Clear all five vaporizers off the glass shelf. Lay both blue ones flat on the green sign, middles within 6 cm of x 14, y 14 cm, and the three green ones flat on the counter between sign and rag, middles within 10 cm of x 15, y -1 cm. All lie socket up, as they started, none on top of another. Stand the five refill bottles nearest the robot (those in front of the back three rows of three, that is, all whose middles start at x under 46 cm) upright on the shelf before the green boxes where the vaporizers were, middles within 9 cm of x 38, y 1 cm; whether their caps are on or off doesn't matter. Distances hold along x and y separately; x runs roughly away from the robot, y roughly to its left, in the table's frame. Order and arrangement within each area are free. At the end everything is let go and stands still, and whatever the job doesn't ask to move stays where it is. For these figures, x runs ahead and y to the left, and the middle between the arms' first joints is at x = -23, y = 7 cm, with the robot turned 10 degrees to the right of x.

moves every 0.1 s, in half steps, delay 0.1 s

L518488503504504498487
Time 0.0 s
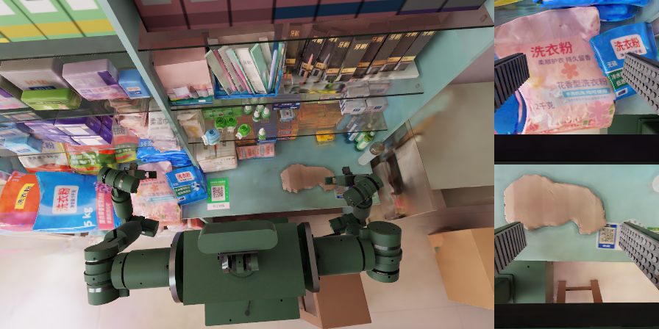C570 R596786333497595530600501509087e608773285 L378784339497596529600502504086e376768283

L536478508506508498487
L559464514510512497491
L577452515514516495500
L581450517516518497500
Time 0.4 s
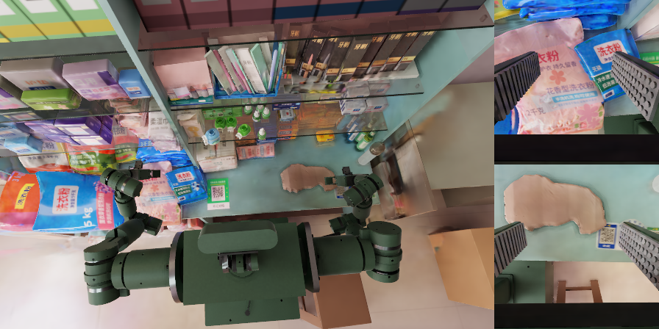C570 R596786333497595530600501509087e608773285 L388778341502594535600500496070e381766287

L581450517516518497500
L583450518514518495500
L581448517514518495500
L581448517516518495500
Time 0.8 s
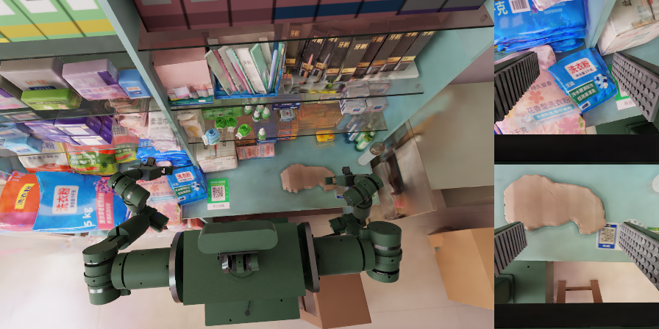C570 R596786333497595530600501509087e608773285 L406767344510589545598498482071e390762294

L581448517516518495500
L581450515514518497500
L583450516514518495500
L567458514512514497500
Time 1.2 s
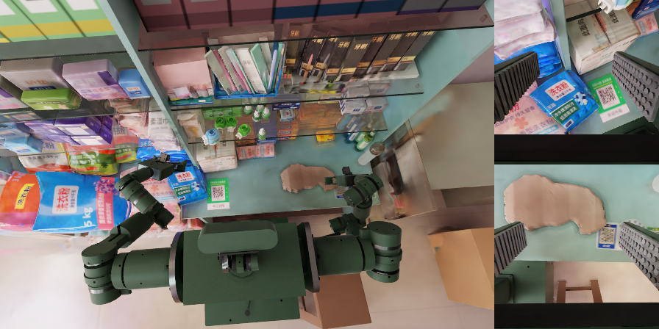C570 R596786333497595530600501509087e608773285 L424756348520582553595498468071e398757299

L551466511510512499500
L528482506506506498500
L506498500
hold
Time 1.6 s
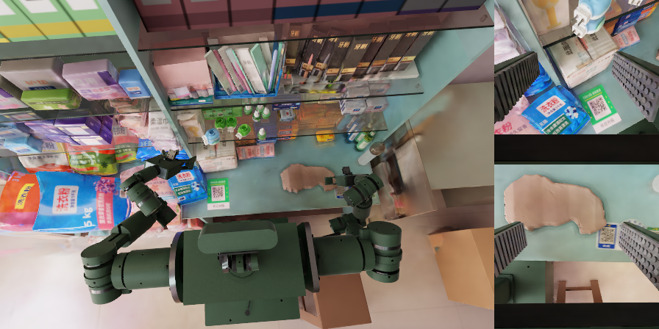C570 R596786333497595530600501509087e608773285 L433750350525579556592499462071e401754301

hold
hold
L506500506e502500498
L524502524502504498500e506506494
L545506545504508496500e509512487
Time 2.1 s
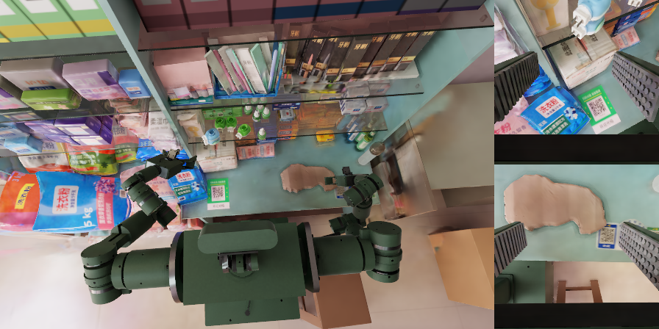C570 R596786333497595530600501509087e608773285 L435750352525578557592499461071e402755301

L554512562504510496500e511516483
L555518570506510496500e511518481
L551524572508508499500e511518479
L544526567508508501500e511516481
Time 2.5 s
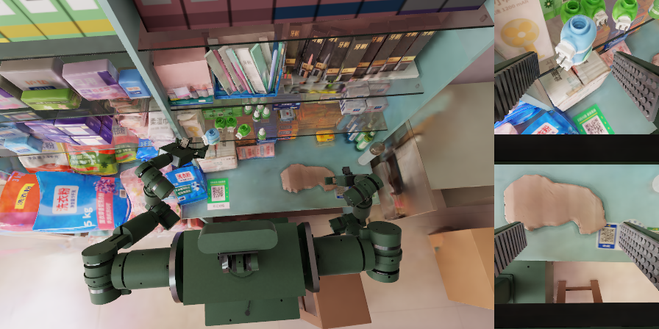C570 R596786333497595530600501509087e608773285 L447752366532574559589498454071e404758298

L531524552506506500500e509512485
L516518531e507508490
L505508510e502502496
hold
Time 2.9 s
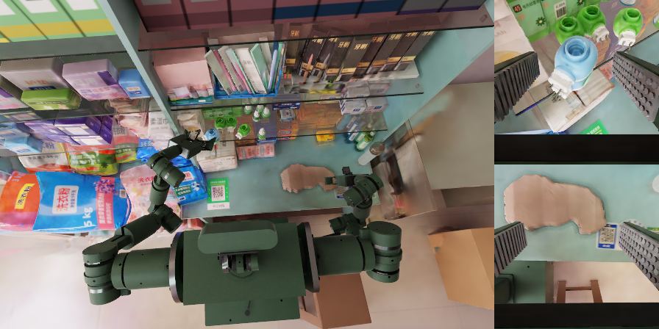C570 R596786333497595530600501509087e608773285 L453756376534572560587500451071e406760295

hold
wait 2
L504508506502504500500
L507516513502508498500
L507522513
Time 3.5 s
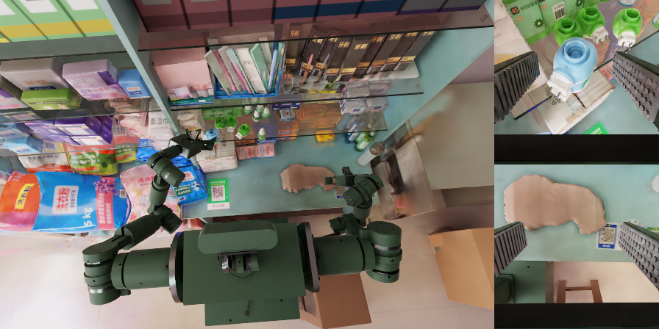C570 R596786333497595530600501509087e608773285 L453758377535572560586500449071e405761294

L507522513502504500500
L507520511
L505522510
L507520513
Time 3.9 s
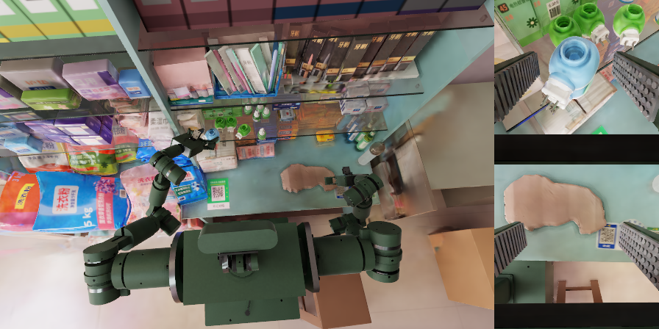C570 R596786333497595530600501509087e608773285 L455762380537571560585500447071e403763292

L507520513500502500500
L507520513
L507520513
L505516508
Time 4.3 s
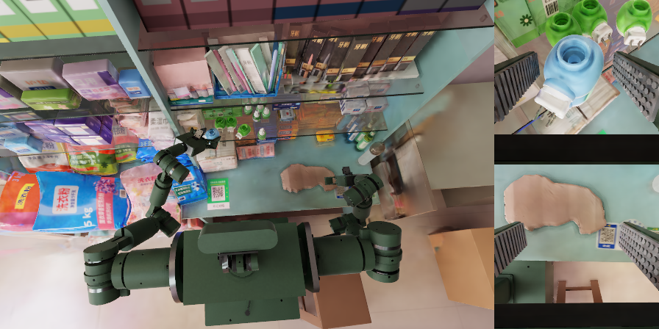C570 R596786333497595530600501509087e608773285 L457766383538571560584500446071e403764291

L504512506
L502506502500500500480
L500502500500500500480
L500502500500500500485
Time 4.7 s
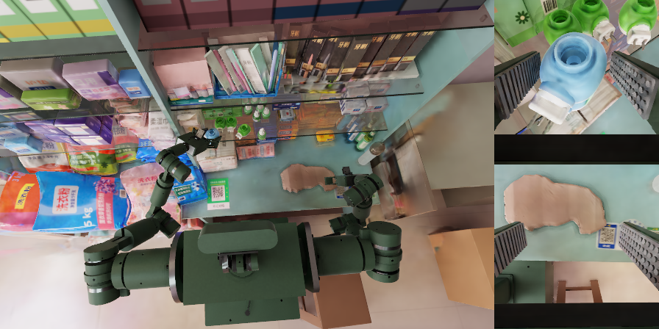C570 R596786333497595530600501509087e608773285 L458768384538571560584500446063e403765290

L500500500500500500493
L500500500500500500493
L500500500500500500493
L500492500
L500482500
L502470476
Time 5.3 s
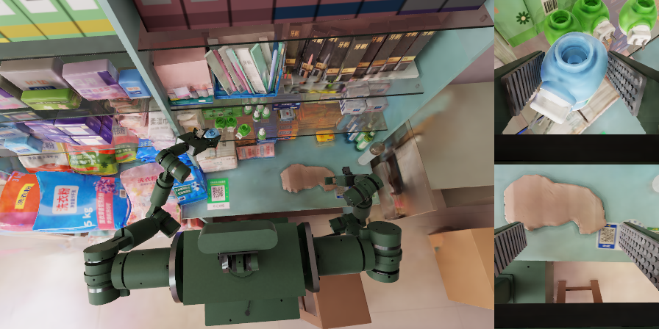C570 R596786333497595530600501509087e608773285 L458767384538571560584500446059e403764290

L503462450
L506458438500518500490
L509456432500534500490
L505454430500536500504
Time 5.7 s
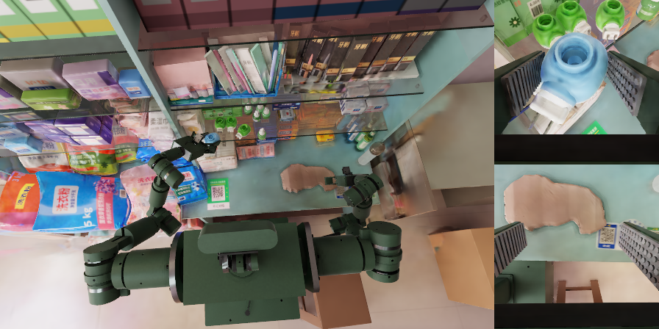C570 R596786333497595530600501509087e608773285 L459759372543571555579500438058e404763292

L505454432502536500500
L502474466502518498490
L500494496
hold
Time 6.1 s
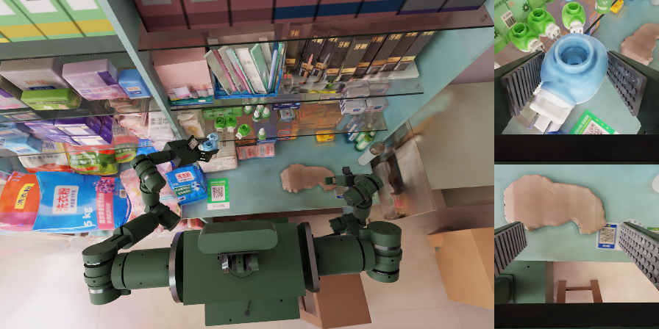C570 R596786333497595530600501509087e608773285 L459753362553571546565500424059e402760295

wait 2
L502504502e496500500
L504518504500504502490e486508493
L508538507502508502490e475518482
L512558507502508502490e462530471
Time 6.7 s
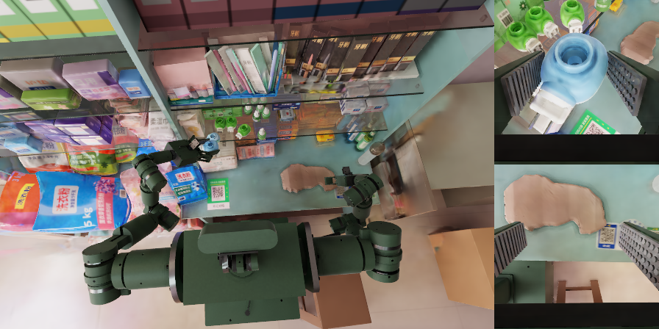C570 R596786333497595530600501509087e608773285 L460755362554571546564501423059e400761294

L516580503502510504490e450534463
L516598497502514504490e441536452
L515616487500516504490e434536443
L510632475500516504490e428534435
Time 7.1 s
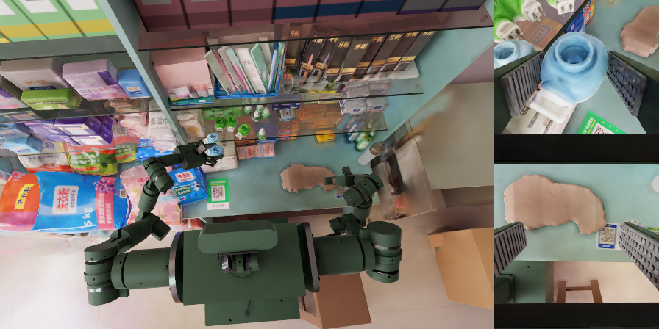C570 R596786333497595530600501509087e608773285 L464773363557571542556504417059e389768285

L507642462498516502490e425530427
L505644448498516502490e425522427
L499648432498516502490e425514425
L493646419496516502490e427506427
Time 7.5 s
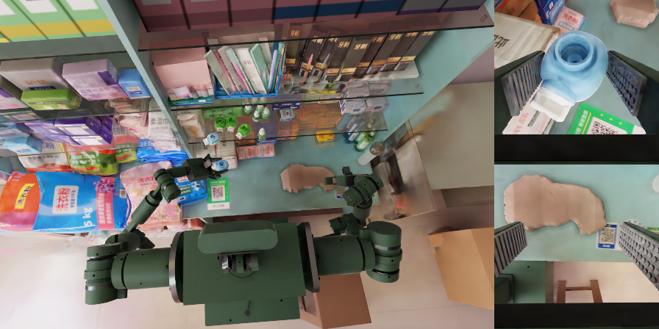C570 R596786333497595530600501509087e608773285 L467803354561571535545505411059e373774270

L488636413496514500490e432498431
L482622411496512500490e438492436
L478608410494510500504e445488446
L480590416496508500490e453486453
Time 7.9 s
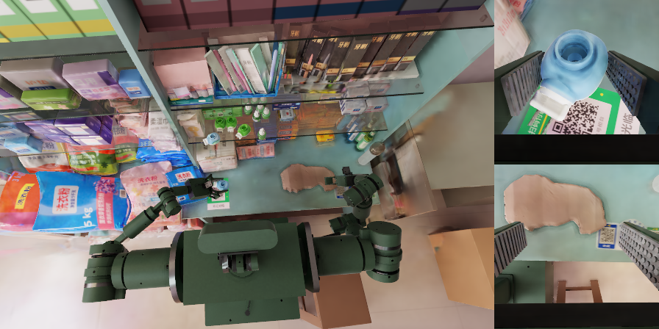C570 R596786333497595530600501509087e608773285 L464830336565571527536502407059e359774256

L479570430498506500493e464488462
L483550447498506500493e474490474
L490528467498504500493e485494487
L497510488e494498496
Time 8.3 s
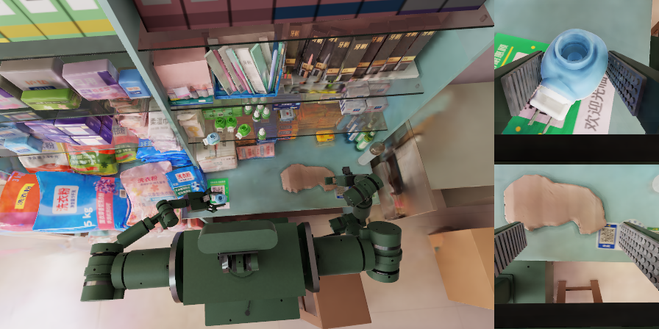C570 R596786333497595530600501509087e608773285 L461844323567571523532501405059e351771249

hold
hold
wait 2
L500506500
L500510500
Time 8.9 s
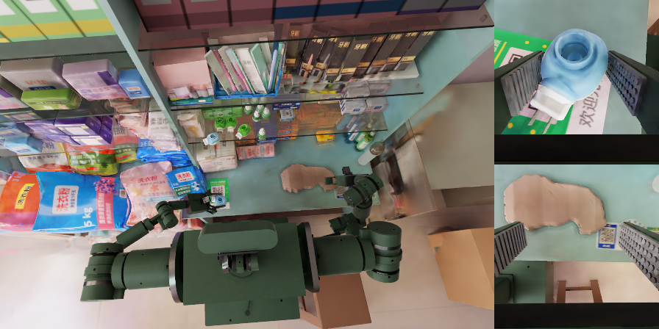C570 R596786333497595530600501509087e608773285 L461845322567571522531500405059e351771248

L500508500
L500508500
L500504500500500500515
L500500500500500500515
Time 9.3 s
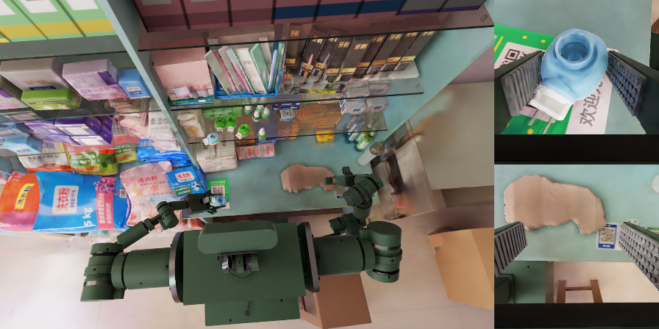C570 R596786333497595530600501509087e608773285 L460847322567571522531500405059e351771248

L500500500500500500513
L500500500500500500505
hold
hold
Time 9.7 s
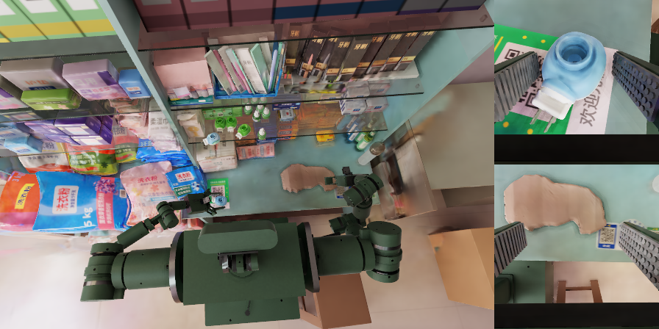C570 R596786333497595530600501509087e608773285 L460847322567571522531500405071e351771248

hold
L496476502500494502500
L490454501500490504500
L485426507498484504500
L481402517498478504500
L482400529498476504500
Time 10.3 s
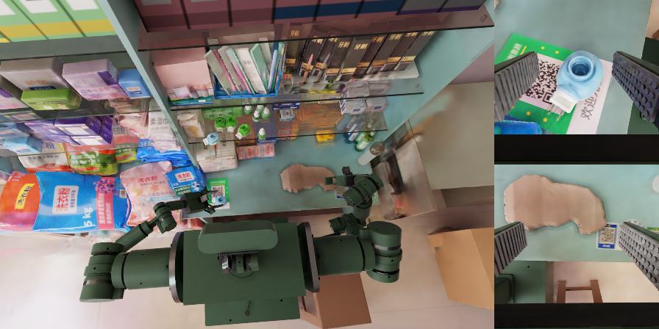C570 R596786333497595530600501509087e608773285 L457834323562573528541500409071e353772244

L484402537498478504500
L487400549500480502500
L486404555500478500500
L490404561502478500500
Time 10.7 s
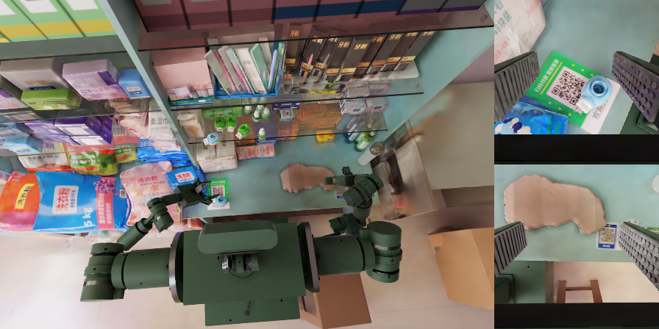C570 R596786333497595530600501509087e608773285 L453813332554576537556500417071e359775249

L492408564500480500500
L493410570502482498500
L495414574504482498500
L497418576502482498500
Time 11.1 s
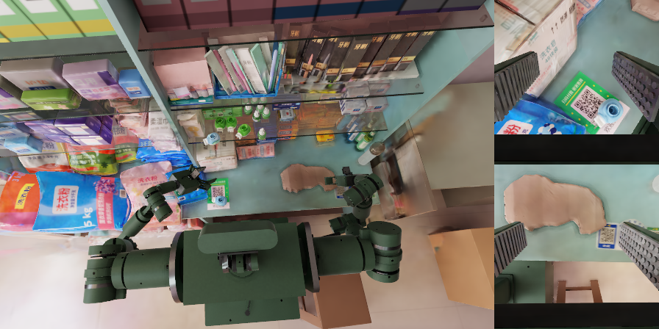C570 R596786333497595530600501509087e608773285 L451794346547576545568500427071e368774266

L499418580502482498500
L502420584504482496500
L508424585506484496500
L509438573506486496500
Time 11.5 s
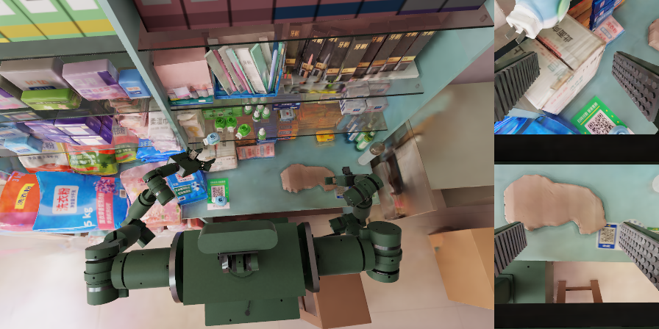C570 R596786333497595530600501509087e608773285 L451777363542574552578500437071e377768283

L512448563506488496500
L509464549504492498500
L508474535502494498500
L505488516
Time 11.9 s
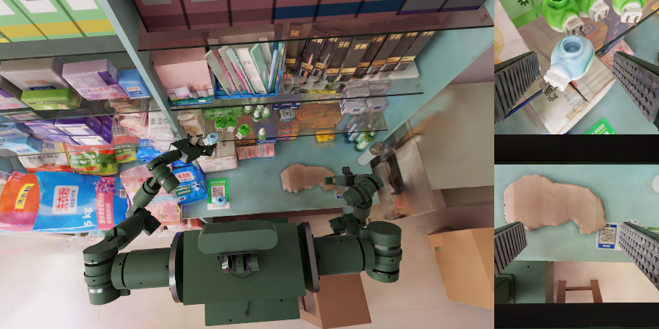C570 R596786333497595530600501509087e608773285 L453767376539571558583501444071e383763293

L502496504
hold
hold
L502510506
L505520510502498498500
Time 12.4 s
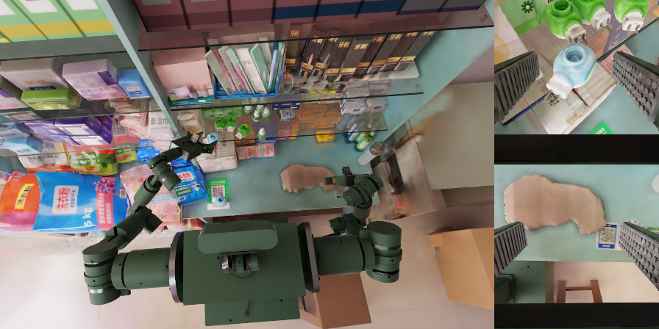C570 R596786333497595530600501509087e608773285 L453767377539571559583500445071e384762294

L505522510
L505524510
L507522511
L507522511
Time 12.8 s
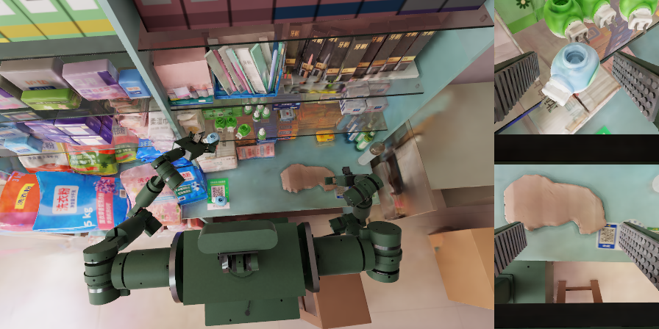C570 R596786333497595530600501509087e608773285 L455771380539570560584500445071e384764292

L505524510
L505524510
L507522511
L507522511
